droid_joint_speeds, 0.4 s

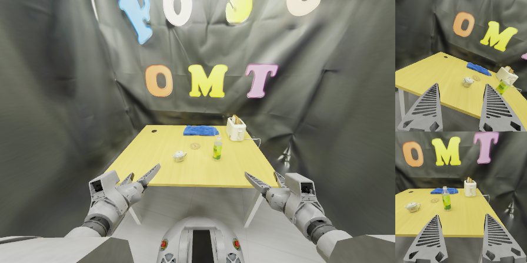R joints -144 3 9 -166 5 -23 6, 214 -257 234, 93 1 -36, 1 -100 0, 119. L joints 140 -17 -9 -168 -18 30 -12, 225 252 247, 95 -2 -32, 10 -94 33, 119. Base. Camera -118 26 648, 86 -1 -51, -1 -100 1

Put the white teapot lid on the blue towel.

[0.00, 0.00, 0.00, 0.00, 0.00, 0.00, 0.00, 0.01, 0.00, 0.00, 0.00, 0.00, 0.00, 0.00, 0.00, 0.01, 0.050, -0.001, -0.004]
